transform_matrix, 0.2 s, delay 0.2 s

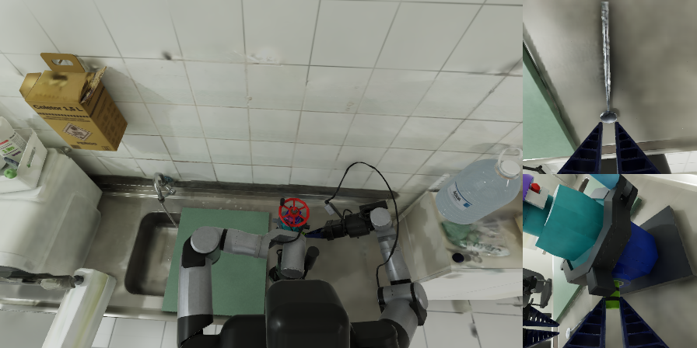R 387 -124 64, 2 92 -40, 54 -35 -77, 17. L 197 -24 46, -17 4 -99, -21 -98 -1, 16. Camera 58 50 1170, 48 0 -88, -2 -100 -1
right matrix: 0.842 0.539 0.019 0.387 0.200 -0.346 0.917 -0.124 0.501 -0.768 -0.399 0.064; gripper: 0.017
left matrix: 0.964 -0.207 -0.166 0.197 -0.204 -0.978 0.040 -0.024 -0.170 -0.005 -0.985 0.046; gripper: 0.016

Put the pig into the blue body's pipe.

right matrix: 0.842 0.540 0.018 0.391 0.204 -0.349 0.915 -0.118 0.500 -0.766 -0.403 0.063; gripper: 0.011
left matrix: 0.964 -0.208 -0.165 0.197 -0.204 -0.978 0.040 -0.024 -0.170 -0.005 -0.985 0.046
